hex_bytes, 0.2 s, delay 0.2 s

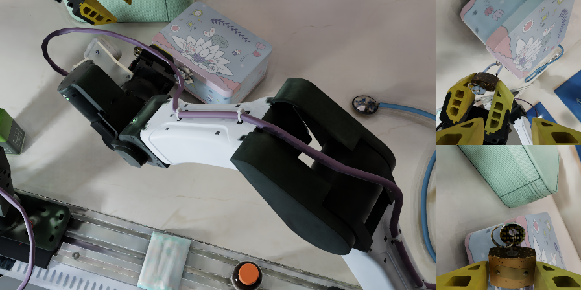R -105 606 428, 10 40 91, 57 -77 28, 29. L -152 540 483, 72 62 -30, 68 -56 47, 32. Camera 701, 0 91 42, 100 0 0

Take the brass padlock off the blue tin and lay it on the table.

77B7FB7FA7EB7E9806FFF800800800800800800A86
